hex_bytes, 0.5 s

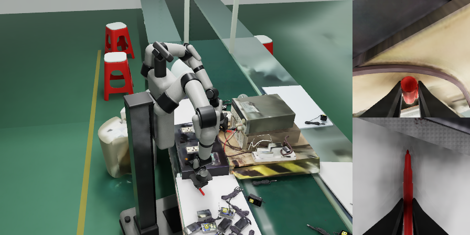R 118 1264 1208, -8 98 19, 91 0 42, 10. L 296 1181 1594, 42 91 -2, 35 -14 93, 19. Base. Camera 1277, 0 56 83, 100 0 0

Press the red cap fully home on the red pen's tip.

8037F0806808801802FFF7EB8068108047FE7F8FFF8008007FD
